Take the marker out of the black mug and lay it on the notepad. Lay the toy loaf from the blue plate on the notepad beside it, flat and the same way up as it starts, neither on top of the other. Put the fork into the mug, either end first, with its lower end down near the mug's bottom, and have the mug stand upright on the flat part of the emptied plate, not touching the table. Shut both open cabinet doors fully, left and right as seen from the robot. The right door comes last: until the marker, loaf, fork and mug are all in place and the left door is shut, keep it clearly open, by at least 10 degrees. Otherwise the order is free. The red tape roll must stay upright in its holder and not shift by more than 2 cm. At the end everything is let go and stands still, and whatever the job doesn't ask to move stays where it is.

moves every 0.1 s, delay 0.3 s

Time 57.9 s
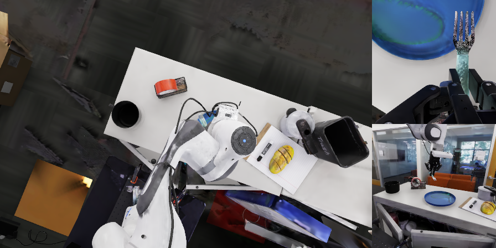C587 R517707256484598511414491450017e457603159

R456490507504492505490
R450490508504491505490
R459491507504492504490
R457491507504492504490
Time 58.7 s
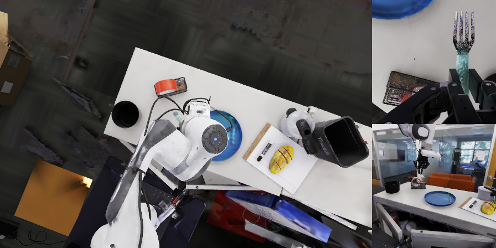C587 R492704260476596514423490437017e447601154

R458494510505492504490
R452494511506491504490
R462495510505493503490
R461495511505493503490
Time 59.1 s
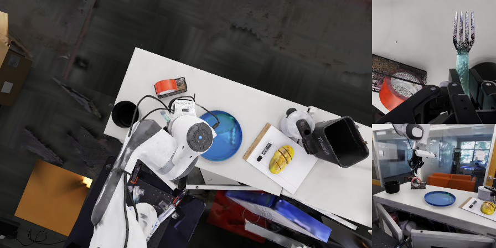C587 R482703261473595515426489433017e444601152

R458495512506492504490
R453495513506491504490
R462495512506492503490
R460494512506492503490
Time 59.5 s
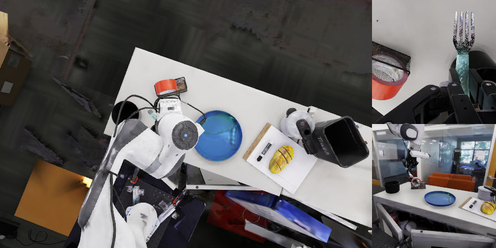C587 R470703263469594515432489428017e442601151

R458494512506492504490
R453494513506491505490
R462494512506493504490
R460495512506492504490
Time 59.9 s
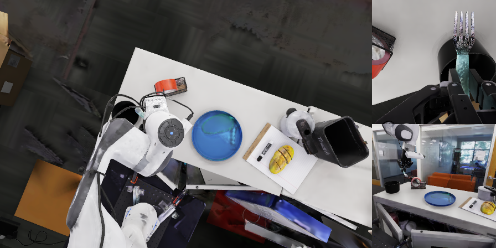C587 R458703265466593516438490423017e440601150

R458496513506491504490
R452497514507490504490
R461497513506492504490
R462506512506491504490
